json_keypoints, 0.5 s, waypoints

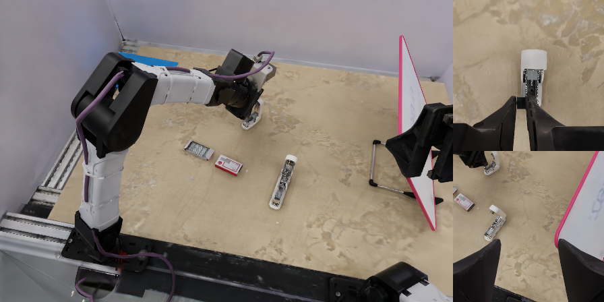R 175 -229 359, 85 30 -43, 34 -94 0, 62. L 443 44 54, 57 -37 -73, -55 -83 -1, 11. Camera -123 1 711, 54 10 -84, 18 -98 0
{"right": {"points": [73.1, -265.9, 410.4, 161.4, -190.8, 358.9, 188.9, -267.7, 358.9]}, "left": {"points": [374.9, 89.1, 141.3, 434.9, 31.5, 53.4, 452.1, 57.3, 53.7]}}

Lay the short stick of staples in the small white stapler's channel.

{"right": {"points": [73.2, -265.8, 410.3, 161.4, -190.5, 358.9, 189.1, -268.1, 358.9]}, "left": {"points": [377.2, 85.2, 139.3, 438.0, 28.4, 52.0, 452.1, 48.4, 52.1]}}
